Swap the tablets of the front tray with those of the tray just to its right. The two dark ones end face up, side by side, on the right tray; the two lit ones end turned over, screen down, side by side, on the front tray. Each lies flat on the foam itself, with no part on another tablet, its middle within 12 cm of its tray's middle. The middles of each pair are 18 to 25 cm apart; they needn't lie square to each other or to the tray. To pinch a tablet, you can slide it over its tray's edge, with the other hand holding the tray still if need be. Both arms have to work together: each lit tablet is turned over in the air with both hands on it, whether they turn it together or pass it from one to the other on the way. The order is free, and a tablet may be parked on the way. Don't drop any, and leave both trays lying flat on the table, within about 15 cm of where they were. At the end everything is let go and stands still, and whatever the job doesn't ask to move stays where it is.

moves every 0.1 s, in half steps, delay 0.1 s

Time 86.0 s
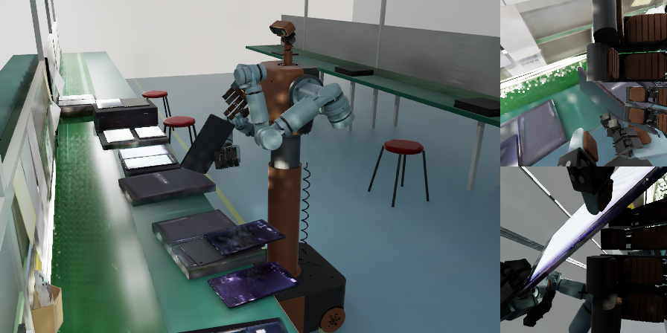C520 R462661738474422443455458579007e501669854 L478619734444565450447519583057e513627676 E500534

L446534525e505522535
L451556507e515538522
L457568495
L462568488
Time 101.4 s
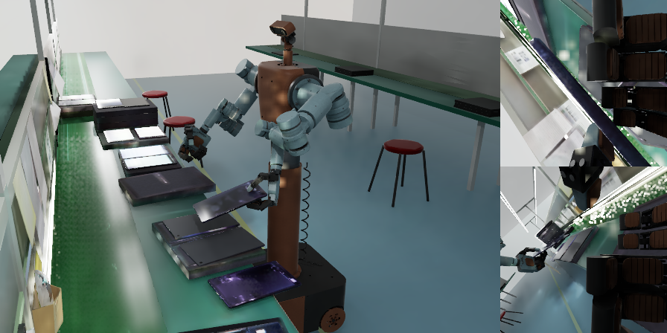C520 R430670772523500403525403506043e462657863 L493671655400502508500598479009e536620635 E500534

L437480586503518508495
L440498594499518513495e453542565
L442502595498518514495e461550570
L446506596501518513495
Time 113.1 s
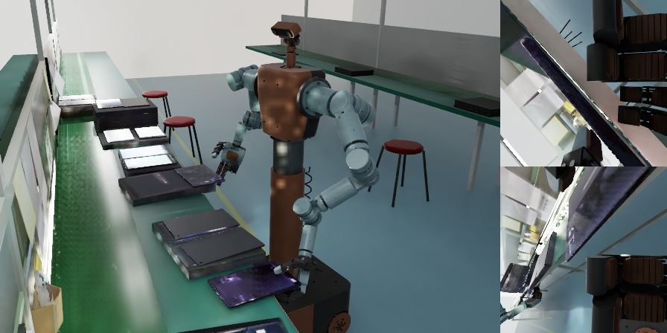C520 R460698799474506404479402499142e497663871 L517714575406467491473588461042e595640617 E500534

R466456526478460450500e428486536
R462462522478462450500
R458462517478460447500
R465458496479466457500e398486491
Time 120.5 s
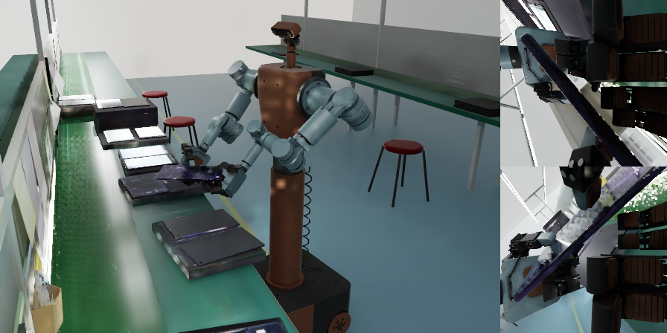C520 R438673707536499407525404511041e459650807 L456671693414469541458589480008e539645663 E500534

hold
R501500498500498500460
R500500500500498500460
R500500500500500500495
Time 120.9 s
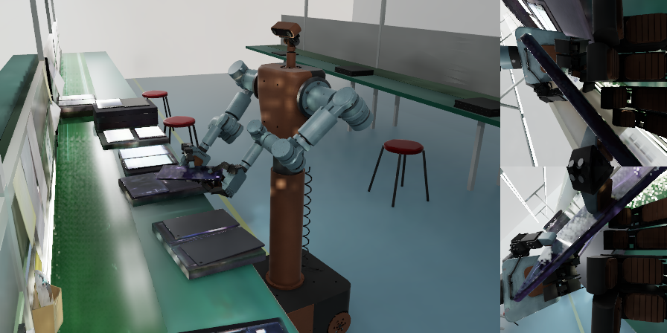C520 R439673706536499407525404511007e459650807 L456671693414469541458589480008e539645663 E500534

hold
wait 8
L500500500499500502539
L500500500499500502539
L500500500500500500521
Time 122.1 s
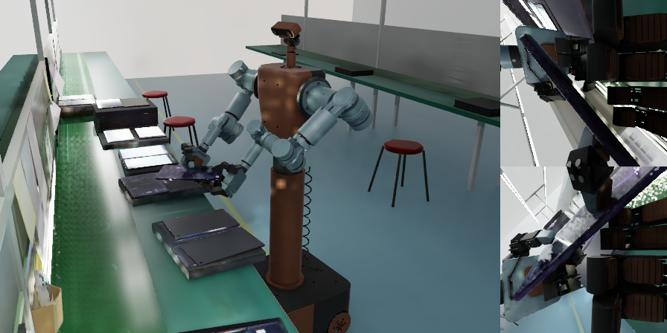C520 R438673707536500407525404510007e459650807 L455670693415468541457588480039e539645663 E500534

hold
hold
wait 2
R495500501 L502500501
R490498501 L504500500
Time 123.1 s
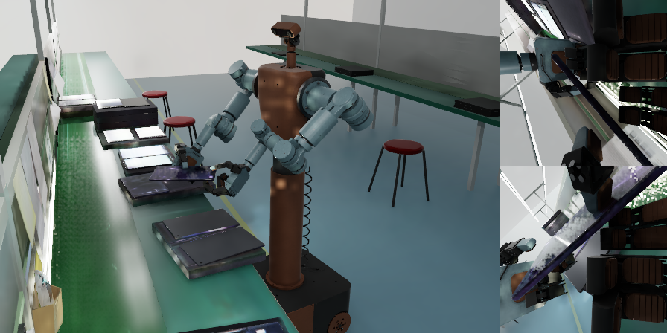C520 R429673709535499406526404510007e456650811 L462669689415465539456588483042e543646656 E500534

R505508577500516500498 L557500404516490500500
R539508602499520502498 L556500394519488500500
R556512610499520502497 L558500390517488499500
R557514613500522500497 L558498390517488499500
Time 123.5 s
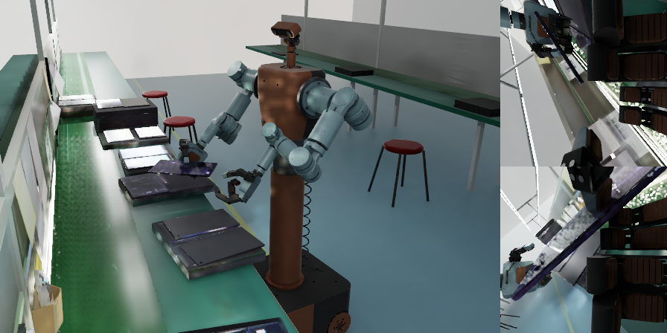C520 R434674729521499402529404507007e460657822 L474669667412461527458590491042e555645638 E500534

R558514611500522500497 L558498390519486500500
R559514609500520500497e571540561 L558500390518486501500e595472419
R550526608500528500497e582536558 L552500401514488499500
R541540608499538497497 L550500408513490498500
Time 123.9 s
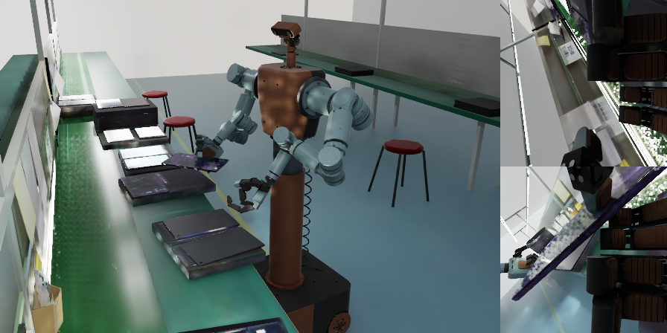C520 R444677753502498400530405502007e474666834 L486669645410459513458591500042e572640622 E500534

R528558605502546497497 L532498442509494501500
R518572603503556495497 L516500470
R516578602501558494497 L505500491
R515576600501558494497e594500526 L502500497
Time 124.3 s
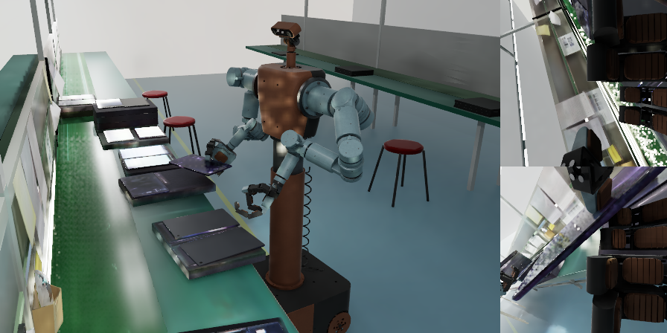C520 R448691775462498408526404491007e490669842 L491669637410458508458591503042e581635615 E500534

R506572576503546495497e573496513
R499568553502534497497 Le491486495
R490554524501516498497 Le490484494
R490540501
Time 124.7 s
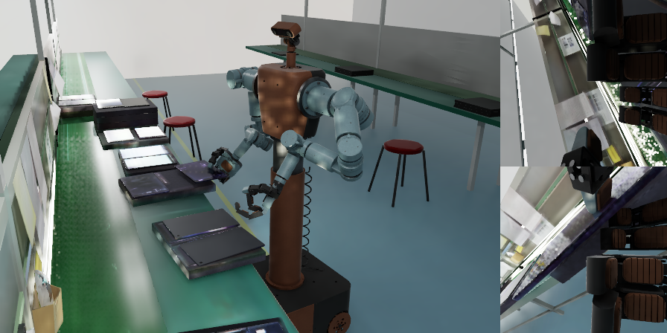C520 R449705787440501420520403484007e500669844 L490669637410458509458591503042e581634614 E500534

R492522498
R497510501
hold
hold
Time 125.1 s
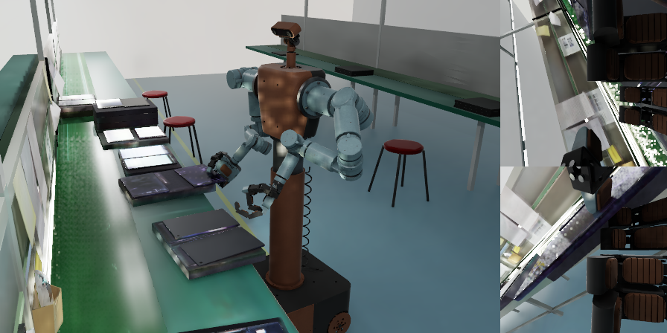C520 R448707786440500420520403485007e500669845 L491669637410458509458591503042e580633614 E500534

hold
hold
hold
R500500500500502500540
R500500500500502500540
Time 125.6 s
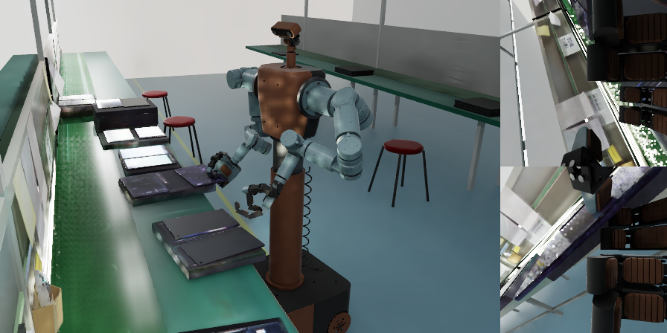C520 R447707787439500421520403485018e500669845 L491669637410458509458591503042e580633614 E500534

R502498501500500500540
R503500502500500500540
R522500513500500500540
R541500522500500500540
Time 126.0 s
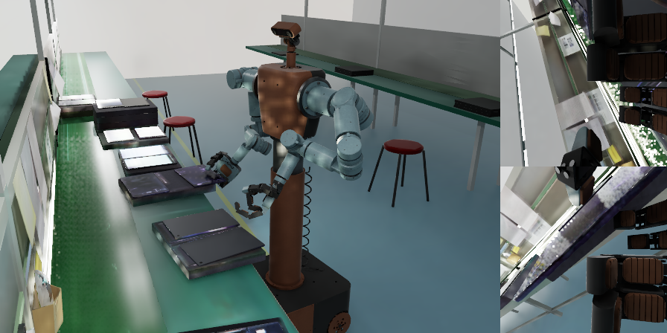C520 R449707788439500421521403485068e502668847 L491669637410458509458591503042e580633614 E500534

R557492529498494492540
R566482534495488485540
R547462526486474469540
R530446513478460454524
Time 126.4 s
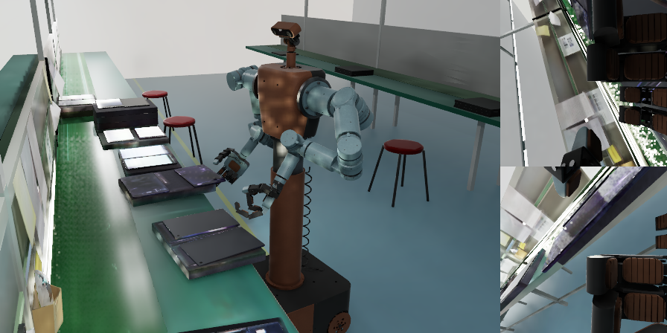C520 R462703793450504413508401491135e504666857 L491669637410458509458591503042e580633614 E500534

R511440509475458452508
R503440506474456450500
R494442503474458450500e521506484
R489448498474458450500e547536377
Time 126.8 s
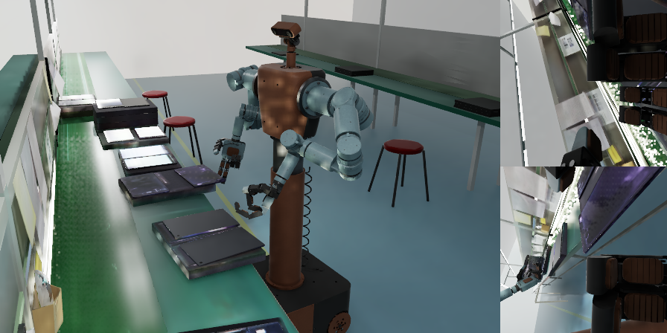C520 R463691794485500401473404504142e497665865 L490669637410458509458591503042e580633614 E500534

R486452492472458442500e459546357
R483446478467454441500e358528421
R466442466474454457500e319496484
R454442464482454468500e320476494
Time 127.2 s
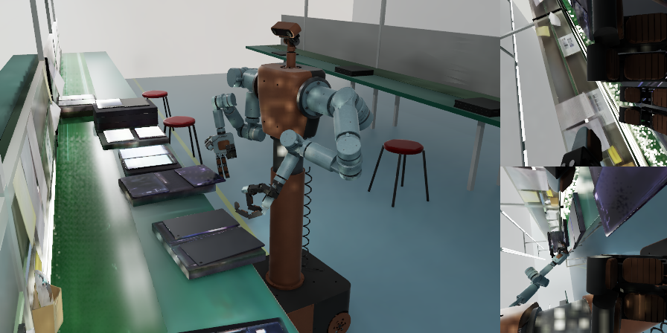C520 R461683790512486402440420505143e486669852 L490669638410458509458591503042e580633614 E500534

R448454470488468486500e371470498
R452474479492486502500
R467490485492494509500
R469492486493500512500e477484531
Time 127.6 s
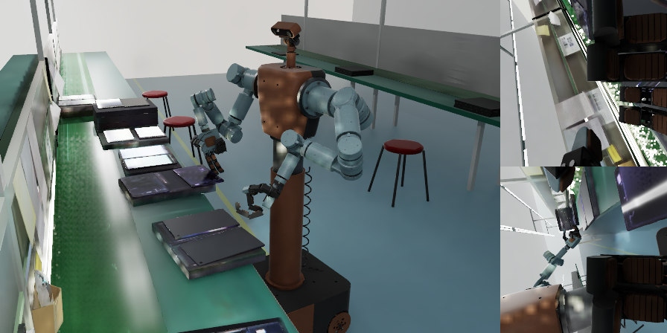C520 R452677785528477407437423500144e465665852 L491669637410458509458591503042e581633614 E500534

R470494487496502511500e475480538
R468494490496500514500
R468494488497500510500
R466496487497502505500
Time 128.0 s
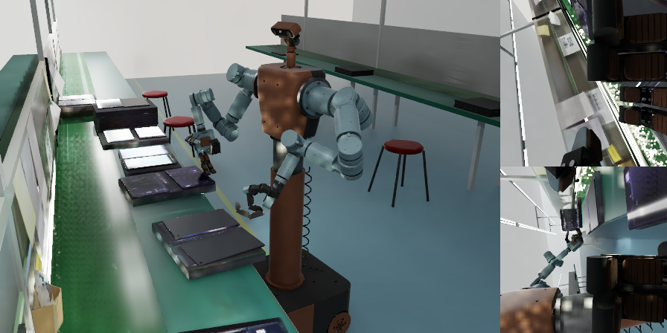C520 R445675782530476408443418503144e461662857 L491669637410458509458591503042e581633614 E500534

R484494492e479484520
R497490498e480482525
R512470519503498495500
R526448530507498488500
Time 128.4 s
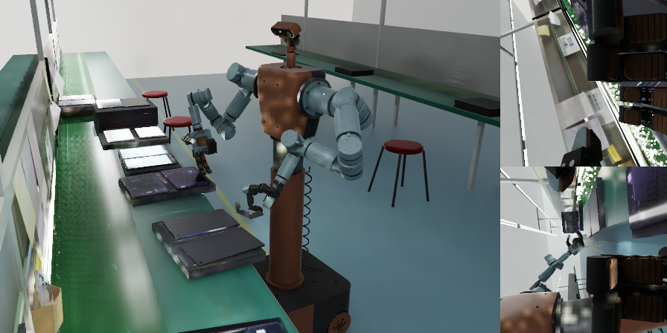C520 R444672782529476407442419503144e455658859 L491669637410458509458591503042e581633614 E500534

R517448538510500483500
R506458545511500478500e450452540
R499474532508500484500e461452554
R495490520506500494500
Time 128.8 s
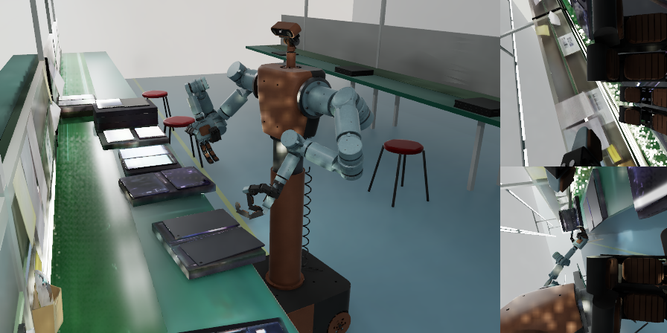C520 R447663790525479406432427498144e449653862 L491669637410458509458591503042e581633614 E500534

R498496508
Re497492510
Re498494508
hold
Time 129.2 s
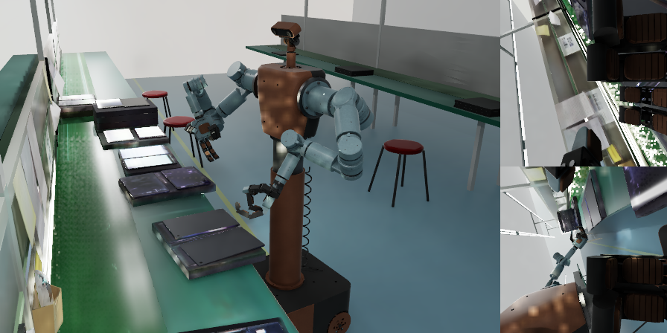C520 R446662791526479406431427497144e447650865 L491669637410458509458591503042e581633614 E500534

hold
hold
hold
hold
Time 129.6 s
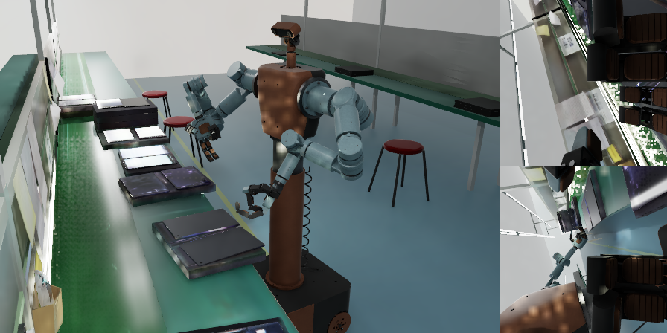C520 R446662791526479406431427497144e447650865 L491669637410458509458591503042e581633614 E500534

hold
hold
hold
hold
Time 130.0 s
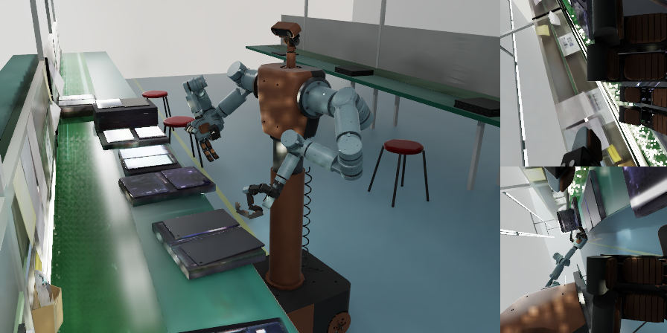C520 R446662791526479406431427497144e447650865 L491669637410458509458591503042e581633614 E500534

hold
hold
hold
hold
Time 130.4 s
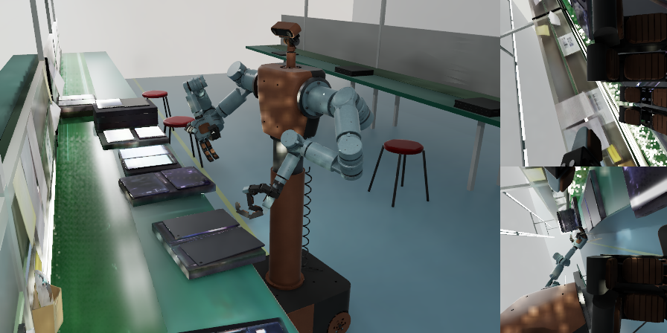C520 R446662791526479406431427497144e447650865 L491669637410458509458591503042e581633614 E500534

done
